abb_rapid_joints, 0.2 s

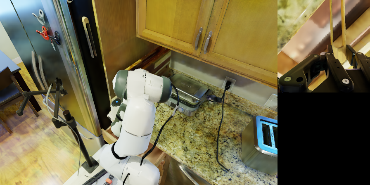R joints 10 24 28 -151 -56 165 -42, 242 290 -31, -1 -3 -100, -73 -68 3, 25. Camera -203 -220 1051, 55 45 -70, 62 -78 -1
MoveAbsJ [10.3,23.5,28.5,-151.3,-55.7,165.3,-41.7], vmax, fine, tool0;
g_MoveTo 24.9;

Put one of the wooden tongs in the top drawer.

MoveAbsJ [12.8,28.5,25.7,-146.5,-64.7,161.5,-48.1], vmax, fine, tool0;
g_MoveTo 0.0;
